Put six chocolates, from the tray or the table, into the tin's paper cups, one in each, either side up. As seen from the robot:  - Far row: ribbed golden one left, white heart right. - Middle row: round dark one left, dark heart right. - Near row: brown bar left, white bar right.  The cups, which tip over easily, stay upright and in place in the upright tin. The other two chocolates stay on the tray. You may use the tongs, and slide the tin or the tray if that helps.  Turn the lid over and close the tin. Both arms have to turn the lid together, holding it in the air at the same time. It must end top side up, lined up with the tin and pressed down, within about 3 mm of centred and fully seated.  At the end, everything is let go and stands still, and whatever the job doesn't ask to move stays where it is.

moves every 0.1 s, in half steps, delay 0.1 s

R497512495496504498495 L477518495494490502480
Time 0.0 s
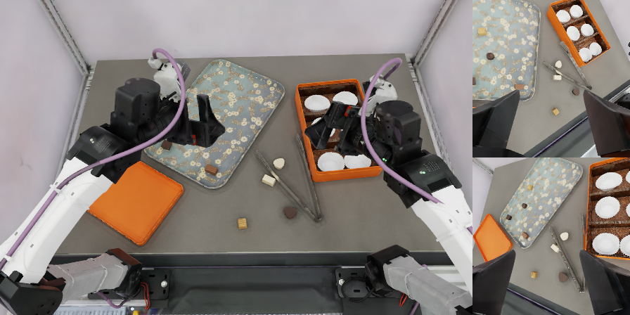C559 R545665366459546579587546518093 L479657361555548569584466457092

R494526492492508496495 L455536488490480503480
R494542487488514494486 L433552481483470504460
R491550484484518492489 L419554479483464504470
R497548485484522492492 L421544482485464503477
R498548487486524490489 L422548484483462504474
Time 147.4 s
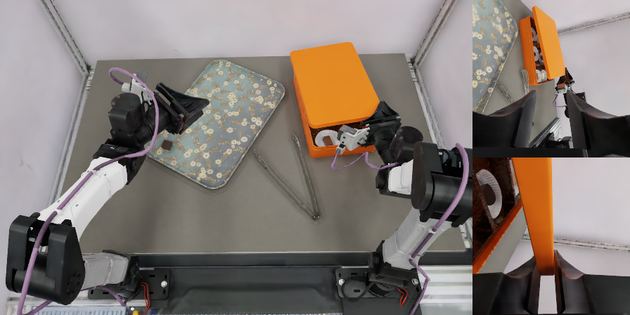C559 R591699407482512598495401511017 L476669383560519578538408494044

R495518493
R490534490
R490546490497500502490
R493544497496500501490
R498522504
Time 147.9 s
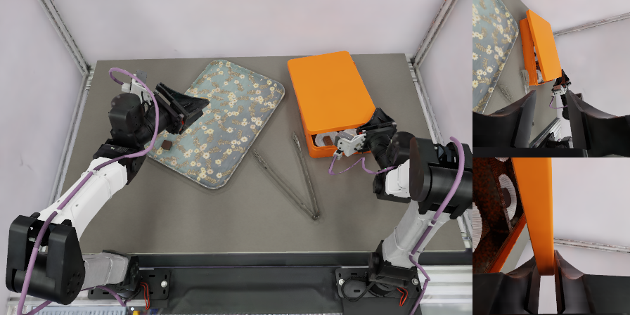C559 R590706405482515597495401515017 L476670383560519578538408494044

R502512506500502500490
R502518506497502500490
R503522505494502499490
R505522504493500500490
R508520501493500500490
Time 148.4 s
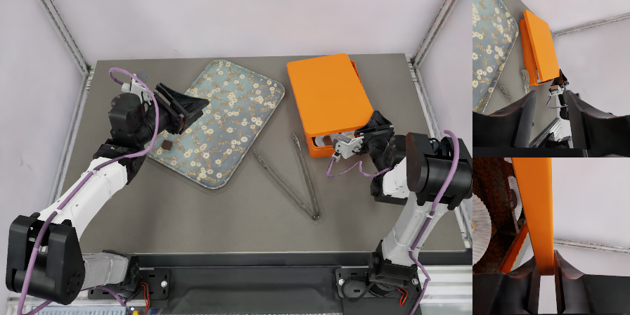C559 R590708405482514597494401513017 L476670383560519578538408494044

R517518496491500501490
R523516491491502501490
R526514484491500501490
R529514479491500501490
R530512476491500501490
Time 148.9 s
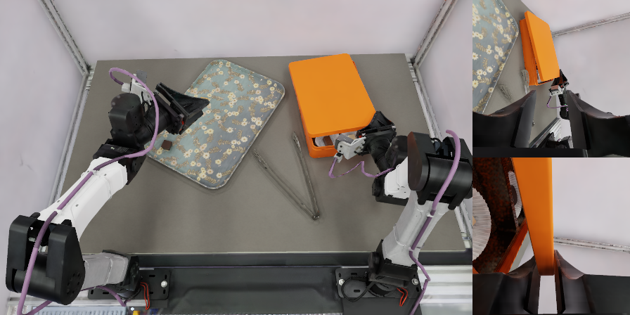C559 R592708405483514597494401513017 L476670383560519578538408494044

R529510475491500501490
R523516477495500503490
R514522478497500507490
R509526481499500508490
R510528486500500510490
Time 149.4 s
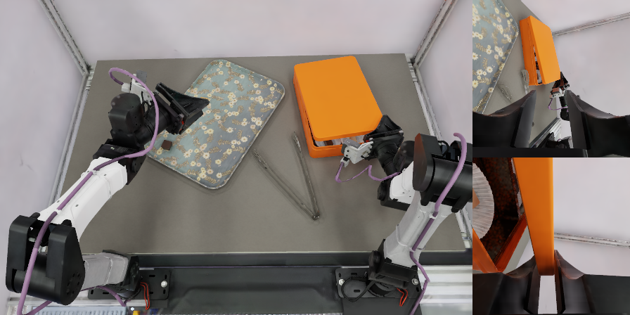C559 R595709402483513598495401513017 L476669383560519578538408494044

R510528486499500513490
R508528484498502514490
R507524485498502514490
R506516488500502510490
R506510491500500507490
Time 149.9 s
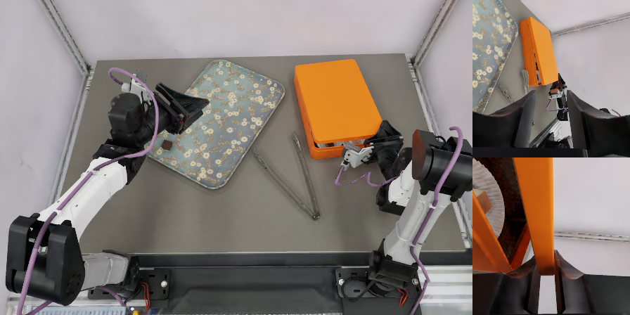C559 R596712400483512598501401512017 L476669383560519578538408494044

R506508491
R507506493
R505506494
R502506496
R500504497
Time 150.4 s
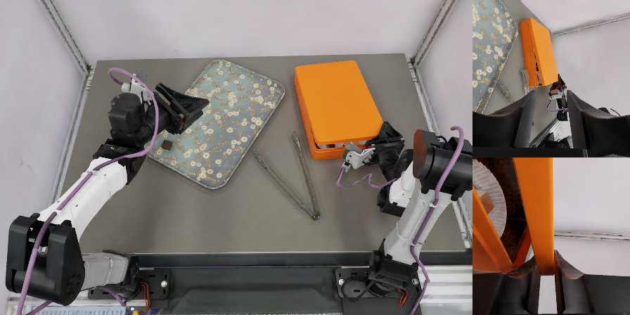C559 R597713399482511598502401512017 L476669383560519578538408494044

R500504497
R500504497
R499504498
R500504500
R500504500
